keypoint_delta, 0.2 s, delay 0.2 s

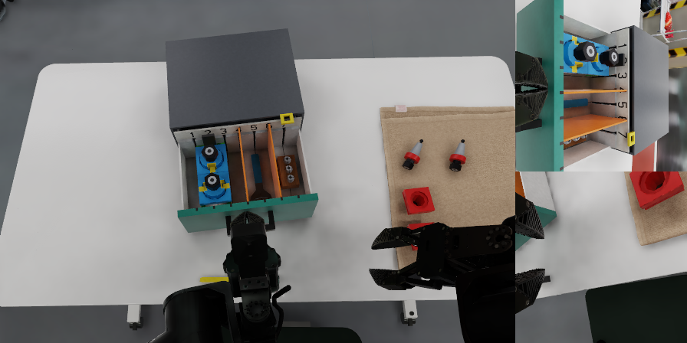R 197 718 137, -49 86 13, -25 0 -97, 37. L -27 736 216, -10 58 81, 99 0 12, 0. Camera 850, -1 92 39, 100 1 0

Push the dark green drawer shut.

R500500500499500496501500505 L492499556496499500496499500
